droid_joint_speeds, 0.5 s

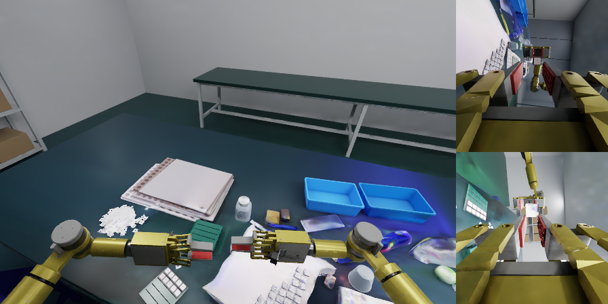R joints -80 91 -105 83 94 -73 6, 431 -24 244, 3 100 5, 5 -5 100, 19. L joints -99 -85 107 -93 -90 74 -15, 411 59 239, 0 -100 -7, 5 -7 100, 33. Torso joints 293. Base. Camera 55 2 809, 83 0 -55, 0 -100 0

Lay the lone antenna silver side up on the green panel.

[0.00, 0.00, 0.00, 0.00, 0.00, 0.00, 0.00, 0.94, 0.00, -0.11, 0.11, 0.00, 0.09, -0.09, -0.01, 0.58, 0.000, 0.000, 0.000, -0.002]
